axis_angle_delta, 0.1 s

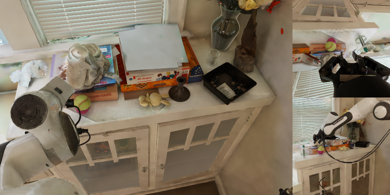R 792 85 141, 67 -4 -74, 19 97 12, 45. Camera 236 -7 757, 57 -26 -78, -42 -91 0

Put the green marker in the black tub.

position: 0.8 4.5 1.6; rotation: -0.30 -0.18 0.94 12.5; gripper: 4.1
